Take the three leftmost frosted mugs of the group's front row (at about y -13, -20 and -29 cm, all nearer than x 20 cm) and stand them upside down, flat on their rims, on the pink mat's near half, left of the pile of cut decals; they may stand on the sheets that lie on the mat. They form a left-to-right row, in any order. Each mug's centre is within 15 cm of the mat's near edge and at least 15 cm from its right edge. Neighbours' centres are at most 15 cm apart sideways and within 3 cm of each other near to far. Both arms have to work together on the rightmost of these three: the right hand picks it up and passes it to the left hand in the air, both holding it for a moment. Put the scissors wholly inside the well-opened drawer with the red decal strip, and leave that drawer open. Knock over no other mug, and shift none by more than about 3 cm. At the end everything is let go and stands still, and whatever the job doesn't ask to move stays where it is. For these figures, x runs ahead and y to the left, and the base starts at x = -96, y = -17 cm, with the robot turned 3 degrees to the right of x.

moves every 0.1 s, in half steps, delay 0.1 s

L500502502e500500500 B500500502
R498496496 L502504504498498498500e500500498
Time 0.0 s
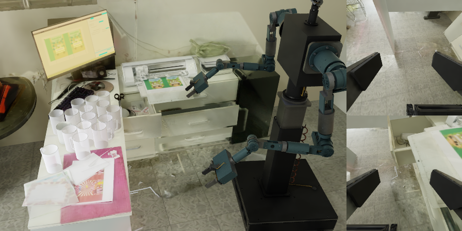C534 R522801766427568497493498600080e660755777 L538801559427568495491497600080e677755564 E500543

R496496496 L502510506496496498500e498500498
L501514512494496498500e496500498
L503518516494496498500e496500498
L501518520492494497500e494500498
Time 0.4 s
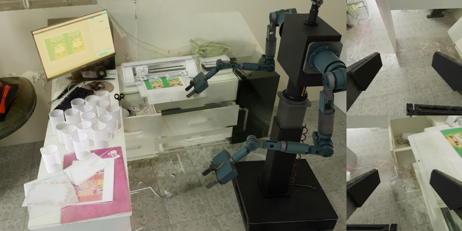C534 R522801766427568497493498600080e660755777 L539804560429569491487500599080e677755564 E500543

L501516522490492499500e492500497
L498512528488492503500e492500497
L498508532488494505500e492500497
L496502538487494509500e490500497
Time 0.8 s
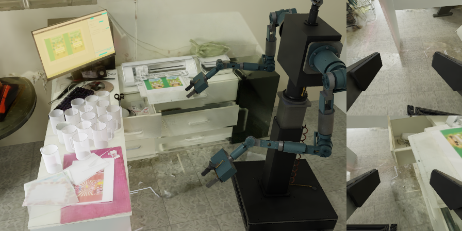C534 R522801766427568497493498600080e660755777 L538806564429568481480507598080e675756563 E500543

L493496546487496513500e490500499
L492490556487498515500e488500499
L494482564489500519500e488500499
L493474574490504525500e490500499
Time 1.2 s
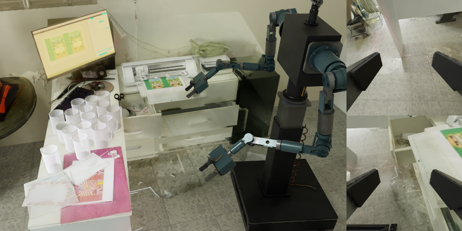C534 R522801766427568497493498600080e660755777 L537805574423557472475514596080e672756563 E500543

L495472582492506528500e490500499
L500468592494510528500e488500499
L505464601498514530500e490500499
L511464605500516532500e490500499
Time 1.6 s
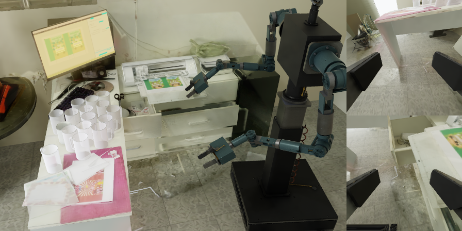C534 R522801766427568497493498600080e660755777 L536798592411538474477513596080e670756563 E500543

L519464607502520530500e490500499
L525466608504522528500e492500499
L529470604504522526500e492500501
L534472598507522522500e494500502
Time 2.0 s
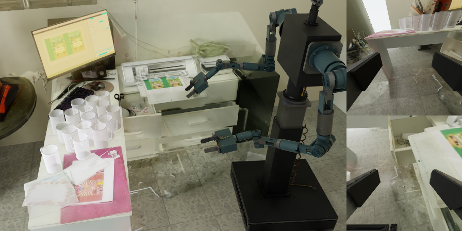C534 R522801766427568497493498600080e660755777 L539790614402517487488507599080e668756563 E500543

L536476591507522518500e496500500
L535480578507520516500e496500500
L532486562505516512500e498500500
L525492544503512508500e498500498
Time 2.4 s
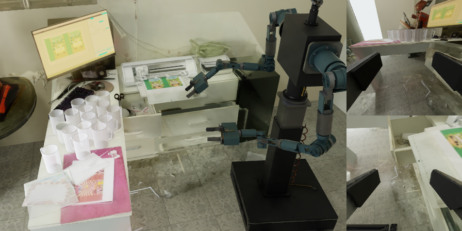C534 R522801766427568497493498600080e660755777 L546785632400504502502501600080e667756564 E500543

L516496525502508504500e500500498
L507498510e502500498
L504500502
hold
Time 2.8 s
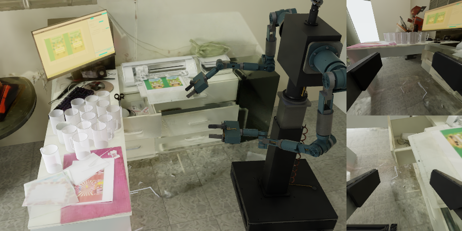C534 R522801766427568497493498600080e660755777 L548784636400501506506500600080e667756564 E500543

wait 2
R500500502498502498500e496500498
R496504504495510492500e483500487
R490506503489518485500e466500474
R486506501483528481500e448500461
R486504499480536475500e435496452
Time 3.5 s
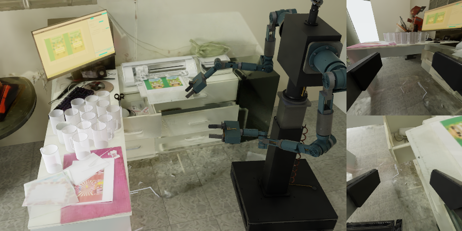C534 R521803766433574499503504600080e655755773 L548784636400501507507500600080e667756564 E500543

R490498493476542468500e422490443
R495488486474548466500e416482436
R504478474474554466500e414474434
R512468465474556464500e414466432
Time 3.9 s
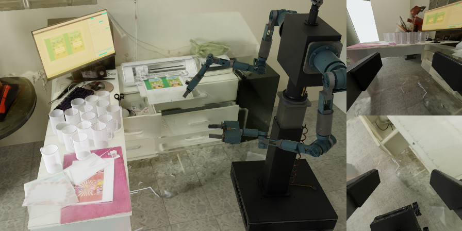C534 R521803765454588505539516591080e639752761 L548784636400501507507500600080e666756564 E500543

R519458457476556464500e414460432
R523448449480554465500e422454437
R528442446482550467500e430452441
R530438446486544471500e441454448
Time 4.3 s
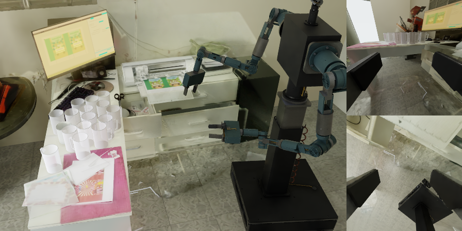C534 R527794756482598504576512564080e623744748 L548784636400501507507500600080e666756564 E500543

R527444452490534475500e455460457
R521456461493524482500e466468468
R512472477497516488500e481480481
R505488490498506496500e492492493
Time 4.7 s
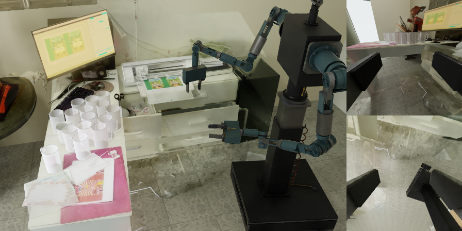C534 R532784748499600500590501544080e614737740 L548784636400500507507500600080e666756564 E500543

R502496498
hold
hold
hold
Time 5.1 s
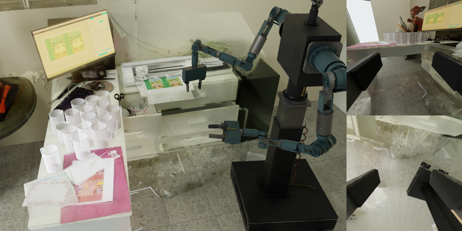C534 R532783747499600500590501543080e613736740 L548784636400500507507500600080e666756564 E500543

B505500500
B510500500
B515500500
B518499500
B519499500
B519499500
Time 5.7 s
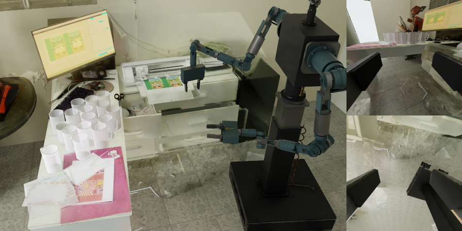C534 R529783747500600500591500543080e610736740 L545784636400500507507500600080e663756563 E500543

B519499500
B519499500
B519499500
B519498500
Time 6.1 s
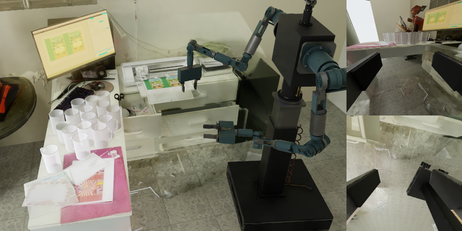C534 R524783747500600500591500543080e605736739 L540784635400500507507500600080e658756563 E500543

B519498500
B519498500
B519498500
B519499500
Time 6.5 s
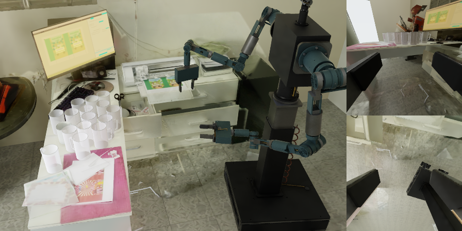C534 R519783747500600500591500543080e600736739 L536784635400500507507500600080e654756563 E500543

B519499500
B519499500
B519498500
B519498500
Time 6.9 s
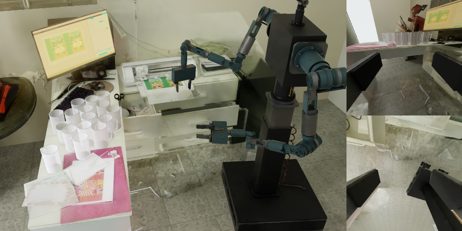C534 R515783747500600500591500543080e596736739 L531784635400500507507500600080e649756563 E500543

B519498500
B519498500
B519498500
B519499500
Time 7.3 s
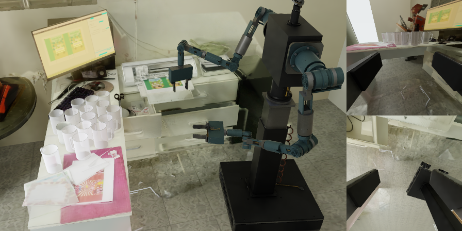C534 R510783747500600500591500543080e591736739 L526784635400500507507500600080e644756563 E500543

B519499500
B520499500
B520498500
B519498500
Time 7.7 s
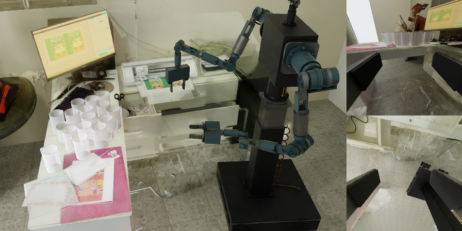C534 R505783746500600500591500543080e586736739 L521784635400500507507500600080e639756563 E500543

B519498500
B519498500
B519499500
B519499500
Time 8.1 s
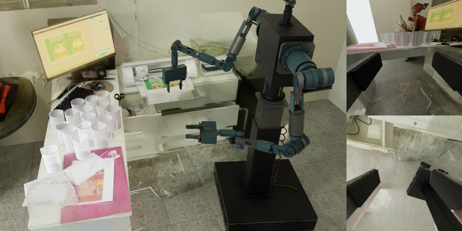C534 R500783746500600500591500543080e581736739 L516784635400500507507500600080e634756563 E500543

B519499500
B519498500
B519498500
B519498500
